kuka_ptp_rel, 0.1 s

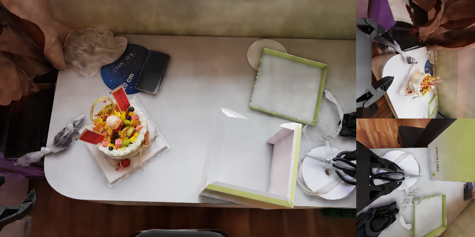R joints 73 -81 -47 -78 -32 -19 67, 296 -532 63, 15 51 -84, 95 -31 -1, 34. L joints 38 10 57 -139 7 42 -69, 260 436 122, 74 -32 -59, -38 -92 3, 94. Camera 164 -3 992, 30 -1 -95, -2 -100 0

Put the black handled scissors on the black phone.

R: PTP_REL {A1 0.04, A2 -0.12, A3 0.16, A4 0.13, A5 -0.05, A6 -0.10, A7 -0.09}
R: GRIP(0.0)
